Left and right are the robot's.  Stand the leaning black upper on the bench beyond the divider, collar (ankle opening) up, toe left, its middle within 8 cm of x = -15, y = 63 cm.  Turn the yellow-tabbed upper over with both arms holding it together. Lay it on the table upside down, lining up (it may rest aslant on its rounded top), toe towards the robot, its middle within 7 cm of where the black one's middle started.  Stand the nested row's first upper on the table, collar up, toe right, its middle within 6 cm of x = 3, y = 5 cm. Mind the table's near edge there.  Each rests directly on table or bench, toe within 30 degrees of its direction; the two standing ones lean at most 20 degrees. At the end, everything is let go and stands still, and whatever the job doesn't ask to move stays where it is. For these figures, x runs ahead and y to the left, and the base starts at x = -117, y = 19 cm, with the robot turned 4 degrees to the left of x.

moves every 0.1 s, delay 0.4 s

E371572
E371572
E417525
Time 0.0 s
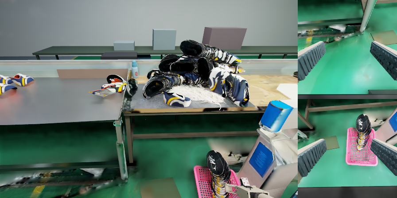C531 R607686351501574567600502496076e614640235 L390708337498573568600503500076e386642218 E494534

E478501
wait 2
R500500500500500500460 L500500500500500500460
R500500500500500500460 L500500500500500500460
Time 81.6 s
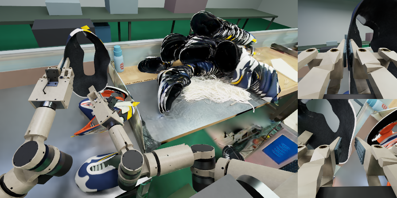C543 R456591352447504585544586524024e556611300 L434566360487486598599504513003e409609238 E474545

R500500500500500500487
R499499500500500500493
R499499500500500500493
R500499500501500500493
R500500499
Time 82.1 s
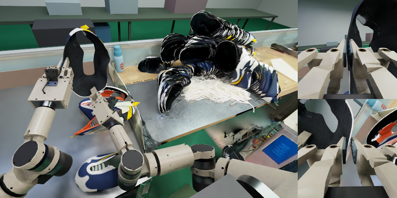C543 R456592352448504585545586523008e556611300 L434565360487485598599504514003e409609238 E474545

R499500499
hold
hold
hold
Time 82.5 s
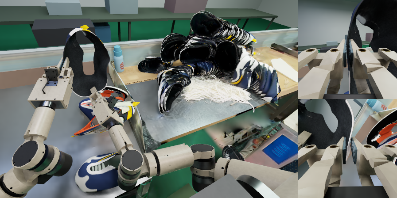C543 R456592352448504585545586524008e556611300 L434565360487485598599504514003e409609238 E474545

L500501501500500500531
L500501501500500500531
L500501500500500500523
L500500500500500500506
hold
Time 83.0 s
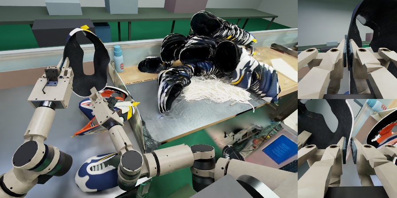C543 R456592352448504585545586524008e556611300 L434566360487486598599504514010e409609238 E474545

hold
hold
hold
hold
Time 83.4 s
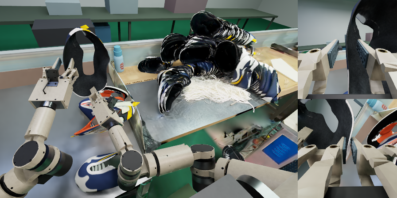C543 R456592352448504585545586524008e556611300 L434566360487486598599504514033e409610237 E474545

hold
hold
L501501491e500505496
L504503473e499515487
L505506461e498522481
L504507468e499517484
L502504487e500507493
L500501498
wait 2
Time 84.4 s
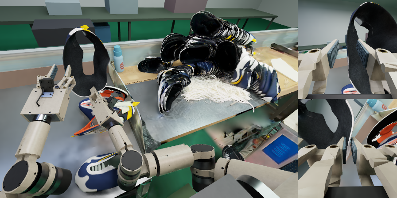C543 R456591352447504585545586524008e556611300 L436567347487485598599504514033e408615233 E474545

hold
R506500506498501500493e502501501
R523501522494505500493e508504505
R543502539490508501493e515506509
R559502549488510502493e521509511
R571503552487512502493e524510511
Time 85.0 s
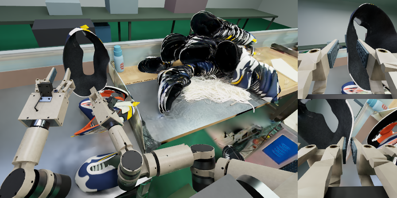C543 R459591355449506586545587521008e558612301 L436567346487486598599504514033e408616231 E474545

R576503549487511503493e525510510
R572502541489509504493e524509508
R559502529492507503493e519507506
R536501516496504502493e511504504
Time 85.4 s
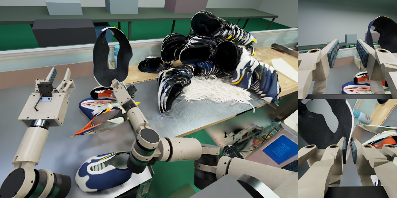C543 R482592373461519590545589500008e565614304 L436567346487486598599504514033e408616231 E474545

R512500506e504501501
R502501501
hold
hold
